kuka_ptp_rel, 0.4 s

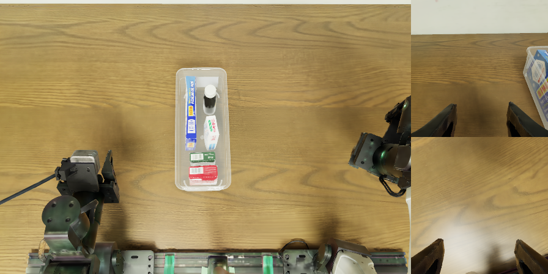R joints -14 62 63 -72 1 8, 213 -307 211, 29 -10 -95, -40 -91 -3, 59. L joints 0 8 20 -31 0 0, 217 250 212, 95 0 -33, 0 -100 0, 40. Camera 30 35 893, 32 -1 -95, 0 -100 1

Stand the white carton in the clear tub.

R: PTP_REL {A1 -3.48, A2 -1.59, A3 -1.08, A4 1.03, A5 -0.59, A6 -5.62}
R: GRIP(60.3)
L: GRIP(39.5)
